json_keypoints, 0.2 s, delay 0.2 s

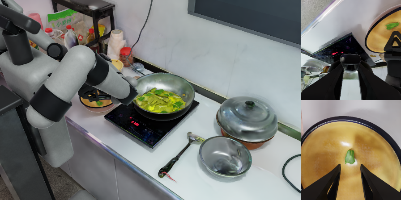R 375 168 66, -18 29 -94, 98 5 -17, 40. L 257 48 189, 40 -25 -88, 54 84 0, 28. Camera -310 -725 949, 59 49 -64, 64 -77 1
{"right": {"points": [396.0, 132.8, 179.3, 345.2, 166.3, 71.5, 404.7, 169.2, 61.4]}, "left": {"points": [208.9, 77.9, 295.2, 269.8, 68.1, 189.5, 244.2, 27.8, 189.3]}}

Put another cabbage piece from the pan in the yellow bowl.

{"right": {"points": [420.0, 99.7, 276.7, 370.3, 122.0, 165.5, 430.3, 132.6, 157.7]}, "left": {"points": [208.7, 77.8, 295.2, 262.4, 56.4, 189.5, 251.7, 39.5, 189.4]}}
